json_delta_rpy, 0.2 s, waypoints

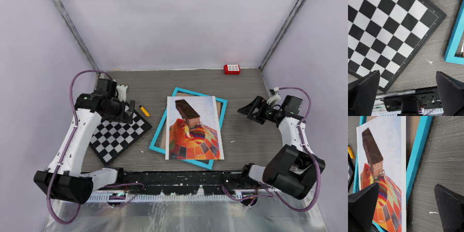R 301 -324 145, 71 46 -54, -1 -75 -66, 80. L 243 267 202, 42 -7 -91, -17 -99 0, 79. Camera -116 16 856, 50 2 -87, 0 -100 -2

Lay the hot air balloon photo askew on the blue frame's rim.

{"right": {"position": {"x": -0.8, "y": -1.8, "z": 2.0}, "rotation": {"roll": -0.7, "pitch": -0.2, "yaw": -0.4}}, "left": {"position": {"x": 0.1, "y": 0.3, "z": 0.4}, "rotation": {"roll": 0.1, "pitch": 0.1, "yaw": 0.0}, "grip": 0.90}}
